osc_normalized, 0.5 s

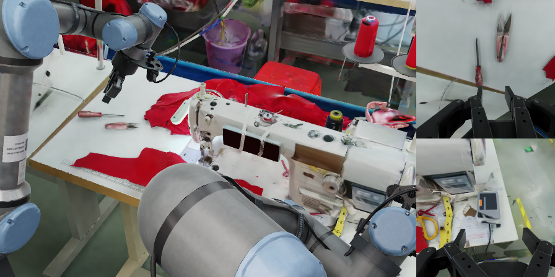R 604 -437 156, 60 14 -79, 24 -97 0, 87. L 520 457 108, -38 34 -86, -67 -74 0, 37. Camera -138 -634 1032, 53 53 -66, 71 -70 0

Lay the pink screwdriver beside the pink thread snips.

done
